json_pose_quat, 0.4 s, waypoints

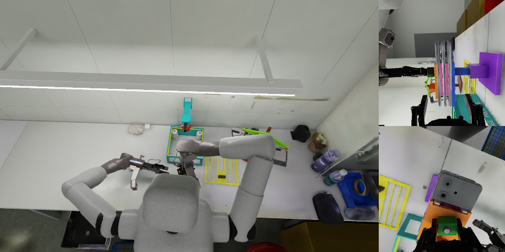R 292 -29 177, -1 1 -100, -33 95 1, 35. L 318 81 139, -22 -98 0, 0 0 -100, 70. Camera -126 -46 1235, 57 1 -82, 3 -100 1
{"right": {"position": [0.292, -0.029, 0.177], "rotation": [0.004, 0.165, -0.986, -0.004], "gripper": 0.035}, "left": {"position": [0.318, 0.081, 0.139], "rotation": [0.077, -0.079, -0.703, 0.703], "gripper": 0.070}}

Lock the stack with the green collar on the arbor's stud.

{"right": {"rotation": [0.007, 0.165, -0.986, 0.001], "gripper": 0.050}, "left": {"position": [0.309, 0.047, 0.139], "rotation": [0.080, -0.079, -0.702, 0.703]}}
